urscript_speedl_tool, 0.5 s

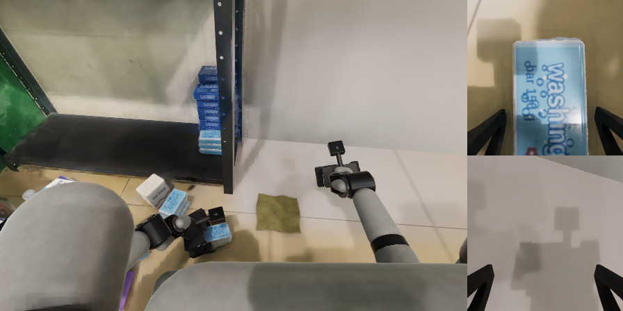R 350 632 518, 14 68 72, 97 -22 2, 89. L -75 705 310, 49 87 12, 25 -1 -97, 82. Base. Camera 662, 0 73 69, 100 0 0

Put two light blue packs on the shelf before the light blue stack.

speedl(in_tool([0.000, 0.000, 0.000, 0.00, 0.00, 0.00]), a=5) # right
rq_move(2) # right
speedl(in_tool([-0.009, 0.001, 0.024, -0.01, 0.01, 0.00]), a=5) # left
rq_move(25) # left
set_base([0.000, 0.000, 0.000])
